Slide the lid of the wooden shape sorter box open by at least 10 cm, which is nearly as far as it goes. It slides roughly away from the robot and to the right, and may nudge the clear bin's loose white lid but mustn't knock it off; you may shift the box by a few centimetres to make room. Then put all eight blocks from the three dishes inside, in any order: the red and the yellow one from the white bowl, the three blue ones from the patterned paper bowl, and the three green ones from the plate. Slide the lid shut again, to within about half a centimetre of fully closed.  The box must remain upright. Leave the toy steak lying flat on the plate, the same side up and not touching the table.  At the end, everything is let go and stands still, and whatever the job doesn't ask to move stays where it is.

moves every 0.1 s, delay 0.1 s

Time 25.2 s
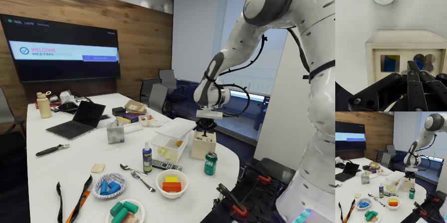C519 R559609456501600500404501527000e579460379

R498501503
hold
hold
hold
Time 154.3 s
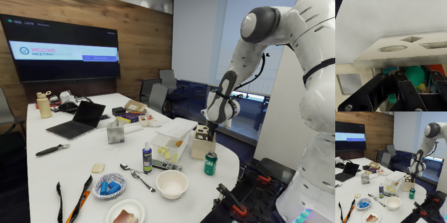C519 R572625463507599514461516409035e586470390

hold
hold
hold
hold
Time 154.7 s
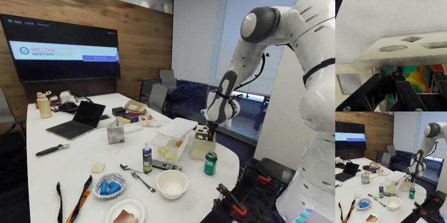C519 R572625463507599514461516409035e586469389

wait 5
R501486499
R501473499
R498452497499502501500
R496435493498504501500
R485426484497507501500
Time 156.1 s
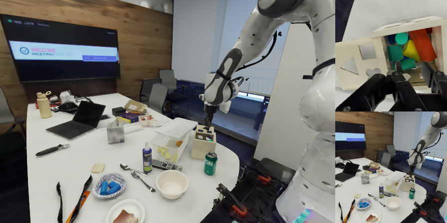C519 R561596460507599515452516414035e588454373

R471479471496506501500
R471484473496506501500
R469486474496507501500
R463486472496508502500
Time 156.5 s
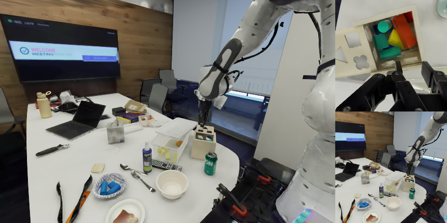C519 R551591454507599514447515416035e586450367

R468487475496506502500
R467488474496506501500
R466489473496507501500
R461490471496507501500
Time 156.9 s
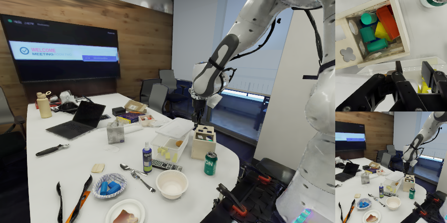C519 R541589448506599513443514419035e583449364

R467492475497506501500
R466493475497506501500
R465494475496507501500
R461494474496507501500
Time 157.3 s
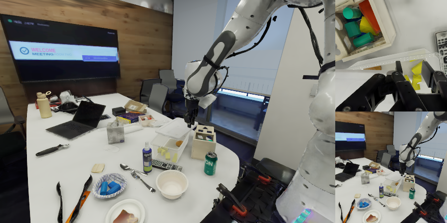C519 R531588442506599512438513422035e580448362

R467494478496506501500
R464495479496506501500
R463497479496507501500
R458498477496507501500
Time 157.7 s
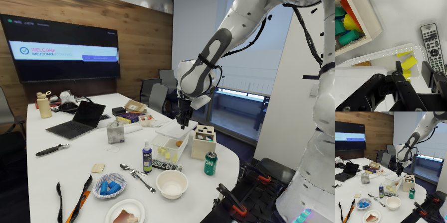C519 R522587436505599511435512425035e578448361

R464499481496506500500
R462502480496506500500
R459505480496507500500
R455508479495507501500
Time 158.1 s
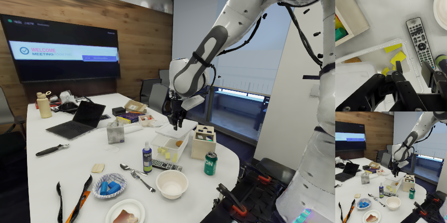C519 R512586430505599511431511429035e575449359

R462508482495506500500
R461509482495506500500
R459510481495507500500
R454511479495507501500
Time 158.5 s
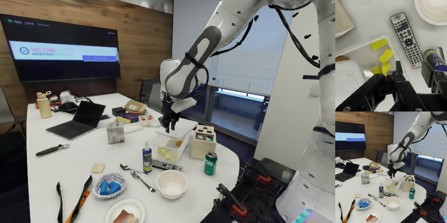C519 R502588425504599510427510433035e570451359

R461510482495506500500
R460511481495506500500
R459512480495507500500
R454513478495508500500
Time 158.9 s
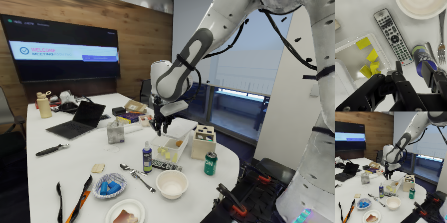C519 R491590420504600509423509437035e565453360

R461511481495506500500
R460513480495506500500
R459514480495507500500
R455515478495507500500
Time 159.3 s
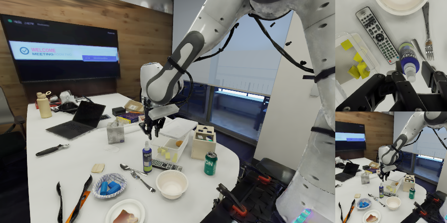C519 R479593413503600508419507442035e559457360

R462514481495506499500
R461516480495506499500
R459517480495507500500
R455519478495508500500
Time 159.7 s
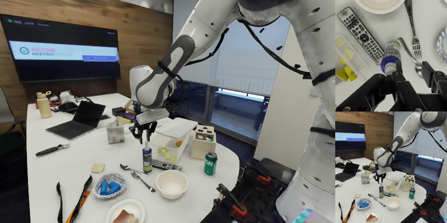C519 R470596409502600507417506445035e554461360

R463517481495506500500
R462519480495506499500
R461520480495507499500
R457522479495508499500
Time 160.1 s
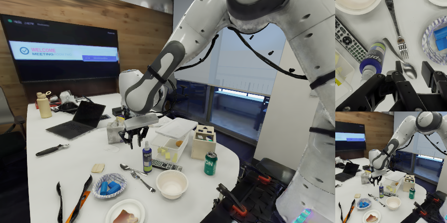C519 R460599403502600506414505450035e548466360

R463519482495506499500
R463522482495506499500
R462524482495507499500
R459527481496507500500
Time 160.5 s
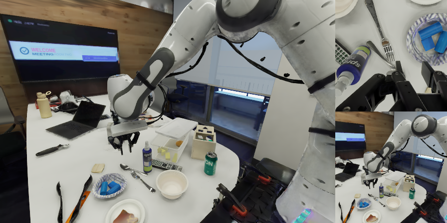C519 R450604398501600505411503454035e542473359

R466524484496506499500
R466527484496506499500
R465529484496507499500
R462532483496508499500
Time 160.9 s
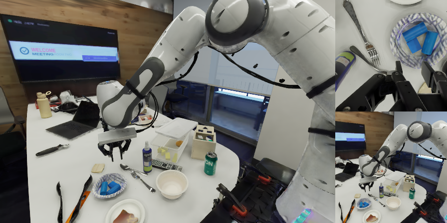C519 R440611392500600504408502460035e535482358

R468528486496506499500
R470534486496506499500
R472539488496507499500
R473542488496508499500
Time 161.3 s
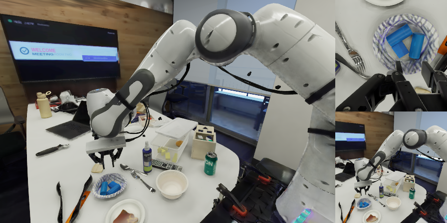C519 R433618388500600504407501464035e531490357

R477537490496507499500
R482536493496505499500
R488533496496504499500
R492531498496503499500
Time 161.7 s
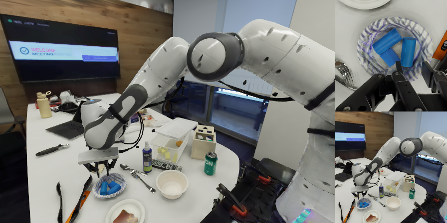C519 R428627386499600503405500468035e527500356

R494528498496503499500
R494524498497503499500
R494520497497502499500
R495517497497502499500
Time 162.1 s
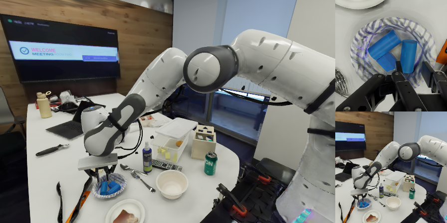C519 R427634386500600503405500469035e526506356

R496516497497502499500
R497516497497502499500
R497516497497502499500
R497514497497502499500
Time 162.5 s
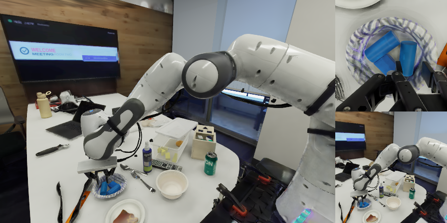C519 R427636386500600503405500469035e525509356

R497511497497502499500
R498509497497502499500
R498507497496502499500
R499506497496502499500
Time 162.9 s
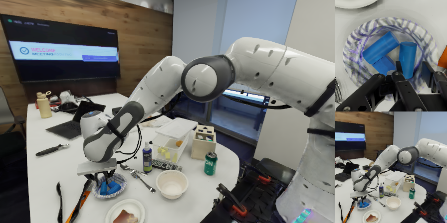C519 R426637386499600503405500470035e525511356

R500506498496502499500
R500506498497501499500
R500504499
R500502499
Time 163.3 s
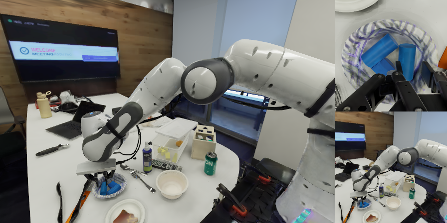C519 R426639385500600500404500472035e525512356

hold
hold
hold
hold
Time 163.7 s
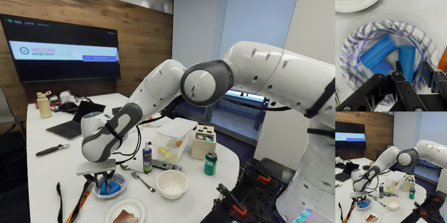C519 R426639385500600499404500472035e525513356

hold
hold
R506500500500492500537
R511500500500485500537
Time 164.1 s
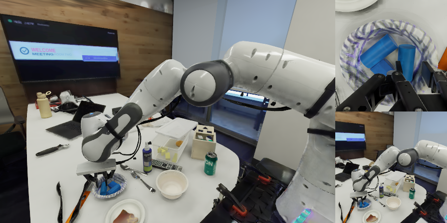C519 R426639385500600500405500468043e525513356

R516500499500479500534
R520499499500476500524
R522496500501474501514
R522494499500474501500
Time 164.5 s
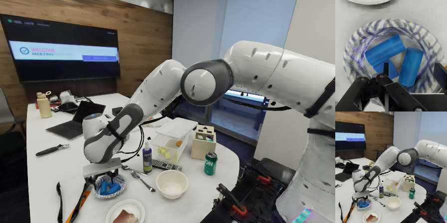C519 R429641386502600500414501450072e525512357

R522492497500475501500
R520491495499477502500
R518491494499480502500
R516491494499482502500
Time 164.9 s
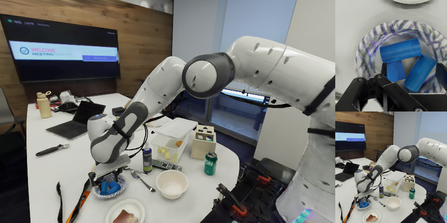C519 R434641386502600500428501430072e527508359

R515491494500482502500
R515491494500482502500
R513492493500485502500
R510492493499490502500
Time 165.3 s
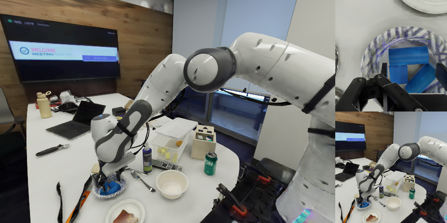C519 R437641386502600500439502421072e528506360

R506491494499494502500
R504491495499497503500
R503491495500498503500
R503492495500498503500
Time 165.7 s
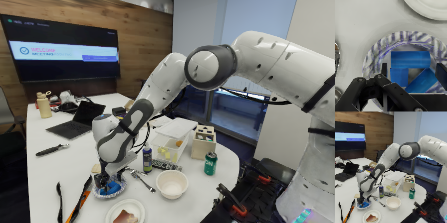C519 R437640386501600500442501418072e528504361

R505494495
R507497495
R506500496
R504502497
